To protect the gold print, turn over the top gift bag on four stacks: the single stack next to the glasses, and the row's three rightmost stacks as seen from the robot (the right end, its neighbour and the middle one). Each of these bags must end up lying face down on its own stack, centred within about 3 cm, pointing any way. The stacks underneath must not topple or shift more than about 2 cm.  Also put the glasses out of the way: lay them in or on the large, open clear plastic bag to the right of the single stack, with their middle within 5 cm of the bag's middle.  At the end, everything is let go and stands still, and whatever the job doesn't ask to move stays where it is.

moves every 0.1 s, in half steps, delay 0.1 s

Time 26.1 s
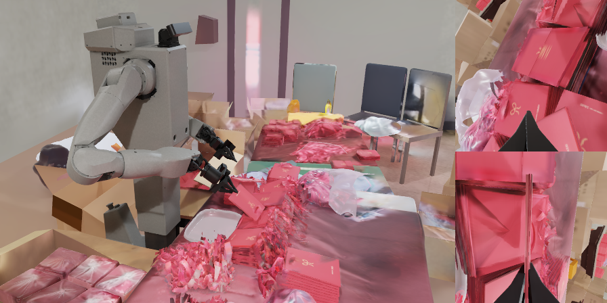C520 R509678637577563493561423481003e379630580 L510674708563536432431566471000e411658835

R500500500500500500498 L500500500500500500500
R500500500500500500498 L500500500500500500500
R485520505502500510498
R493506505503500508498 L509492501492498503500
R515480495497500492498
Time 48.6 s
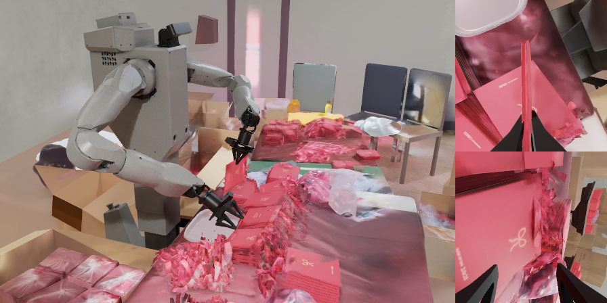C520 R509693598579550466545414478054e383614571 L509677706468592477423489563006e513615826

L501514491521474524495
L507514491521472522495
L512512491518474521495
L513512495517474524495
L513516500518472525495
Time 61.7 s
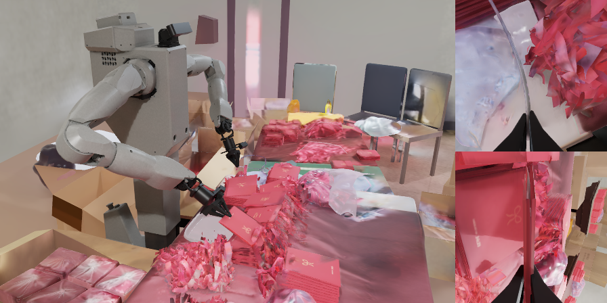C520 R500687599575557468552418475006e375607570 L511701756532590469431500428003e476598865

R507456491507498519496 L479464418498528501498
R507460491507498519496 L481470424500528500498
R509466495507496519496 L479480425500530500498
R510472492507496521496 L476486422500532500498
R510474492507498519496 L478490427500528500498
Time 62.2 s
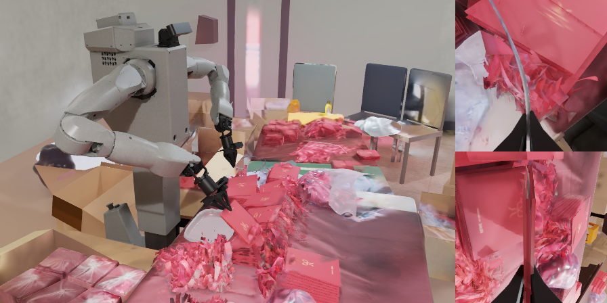C520 R501679598563574475567432470006e376600568 L505696739523591464415500447003e483606859

R512474493509498518496 L479492425500528500498
R512478493510498522496 L479494425500528500498
R514480491507498521496 L480496428499526498498
R518478491507496519496 L478496427500528500498
R519482500507496521496 L478498427501530502498
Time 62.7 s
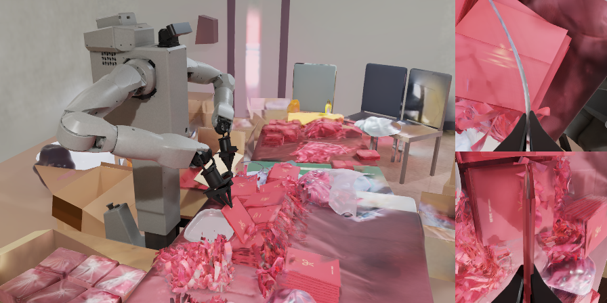C520 R502674596547586482580449467006e380598567 L500695722513591461405500469003e491616848

R519486500507496521496 L483496430500528500498
R522484496509496518496 L484494427499528498498
R520488497509496520496 L480496426500528500498
R520488497507498519496 L480496428500526500498
R523490498507498519496 L482494426499528498498e559508423
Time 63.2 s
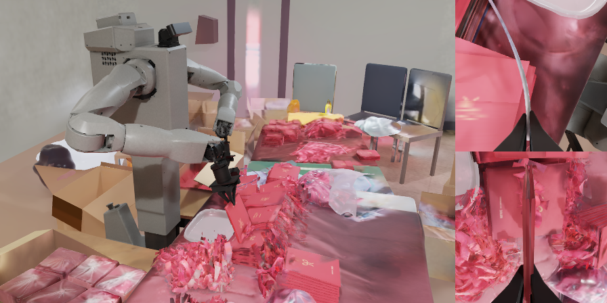C520 R504672595531595489588467465006e387600566 L495695708504592460400500490003e501623836

R522494501508496523496 L479496425501530497498e564500417
R521496499508496523496 L486494426501530497498e563496416
R523498500507496521496e551524507 L491486416499530496498
R523498500508496523496e554524508 L486488420499530498498
R520506503507498521496 L485494429500526500498
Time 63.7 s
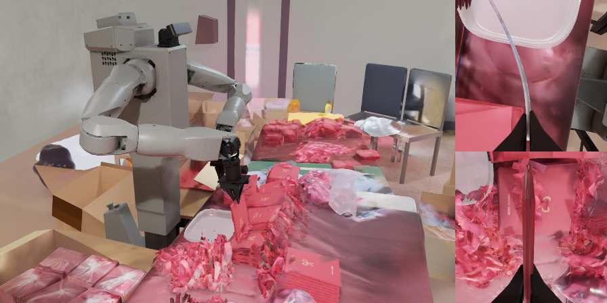C520 R509669593510599497593489466006e399603567 L488696690492593463402499517003e515623815

R515516505509498524496 L485492424499528498498
R518510502509496524496 L483494423501530497498
R523504500507496521496 L483494430501528497498
R523508500507496521496 L481496424499528498498
R520514501508496523496 L481504424499528498498e520498410
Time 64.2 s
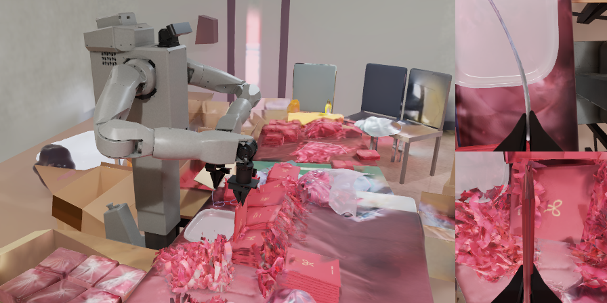C520 R511671593489599504594512467006e412606569 L483696674484593468408498540003e525620793

R520518503506498523496 L486510431499526498498e512504415
R519516506506498521496e562490512 L480526439500522500498
R519514506506496517496e557482509 L478542457501518502498
R518506502505498515496 L487540464500516500498e490528455
R523498498504498511496 L493528469500512500498e483534472
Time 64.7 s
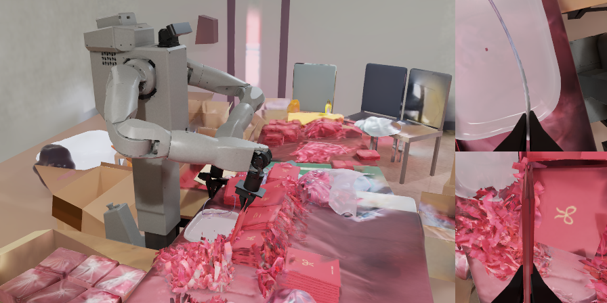C520 R513676592471595508590530469006e423605572 L480703662479594473418498557003e527621777

R516502503503498509496 L493524475500506500498
R506510506503498509496e532478506 L485532495503504503498
R502512506503498509496e530472502 L485524495
R509502501503498508496 L492518496e478540510
R521492499501500504496 L497518497498502501498e474546516
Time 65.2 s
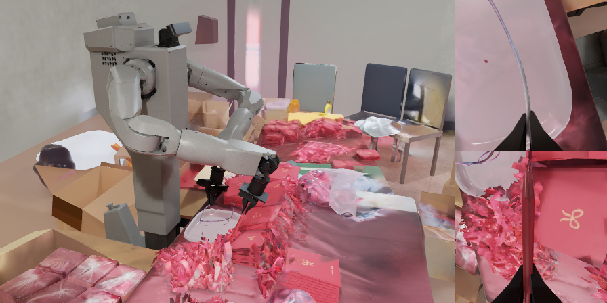C520 R514678592463592511588539471006e430603573 L480707658479594473420499560003e525625773

R516498503501498504496 L490522502
R505508507503498508496e524488506 L490528512
R502510506503498508496e524486506 L499518503
R507502502 L499508498e480530509
R511492502 L499504498e483528511
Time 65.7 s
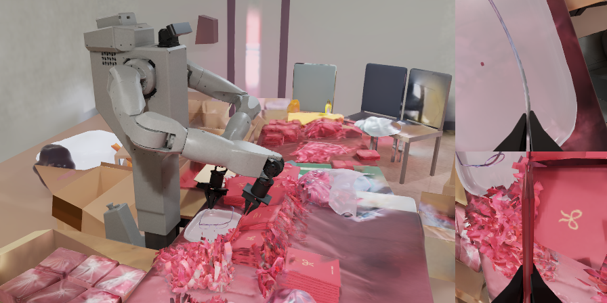C520 R515679592458590512586543472006e434601574 L479711658478594473420499560003e522631774

R506498504 L491508503
R501502504 L490512512
R499504504 L498504505
R499504503
hold
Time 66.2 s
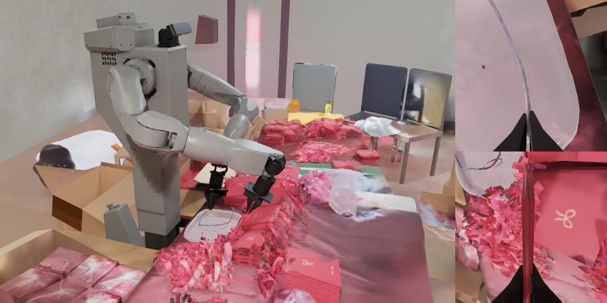C520 R516678592459591512586542472006e435600575 L479711657478594472420499560003e520634775

hold
hold
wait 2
R506512498501500502509 L500506500500502500509
R513524495 L500512500
R528532494 L502520499
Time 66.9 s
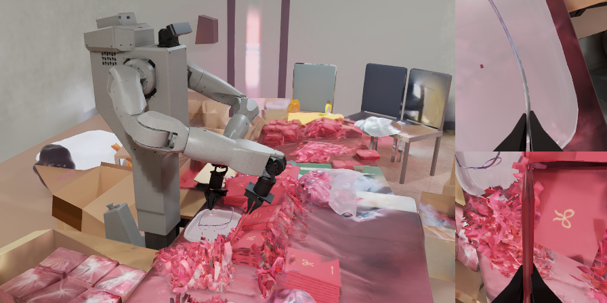C520 R517679591459590512586543472006e436601575 L479712658478594473420498560003e519635775

R536538493 L500526500e477532506
R543542491 L498528501e471540508
R544550493 L490532502
R540558494498500494509 L489534506
R535560496496500495500 L500526500
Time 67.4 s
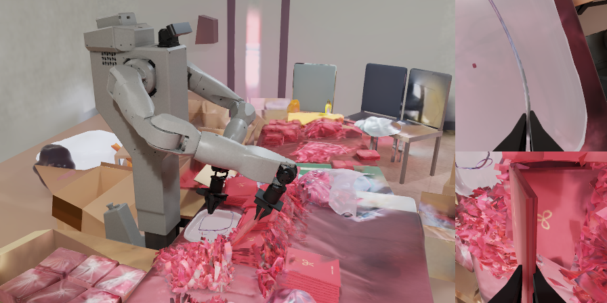C520 R526685589457589514585546473011e446605581 L478719659477594474420498560004e515640776

R525554497496500495509 L501516497e479526506
R516554498 L501510496e477528506
R510554498496498495509 L492512501
R506552498 L489514504
R502550499497498499509 L498508501
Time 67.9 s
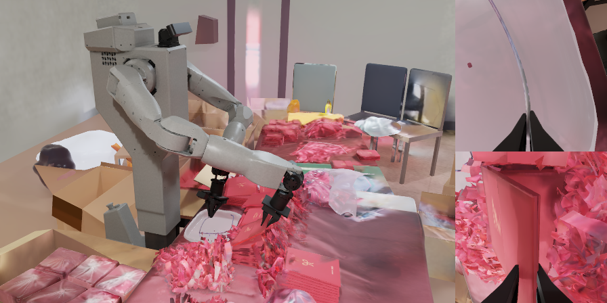C520 R532690588459590514586544473016e451608586 L478722658477594473420498561004e512644777

R500546500 L501504497e484516504
R497542499497500499509 Le482520504
R499538498497500499514 L496504499500500500515
R501534496497500499507 L493506505503500501515
R499522498 L498502501500500500510
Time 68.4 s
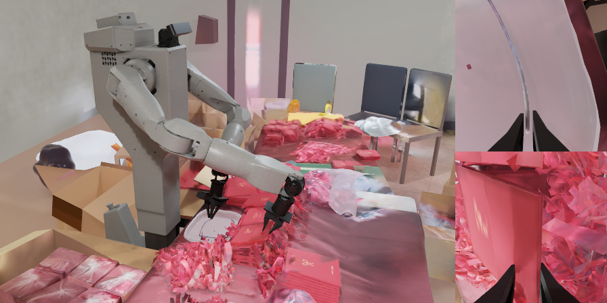C520 R533696587460591513586542472025e453610588 L478722658477594473421498561013e510646778

R503506501
Le491510503
Le491510503
L497504503
L496504506
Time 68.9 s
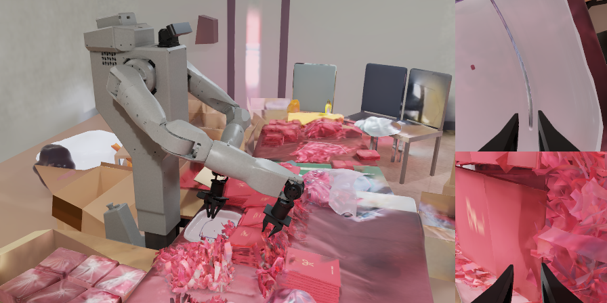C520 R533698587459590513586543472025e454612590 L479722657478594472421499561018e509647778

hold
hold
hold
hold
hold
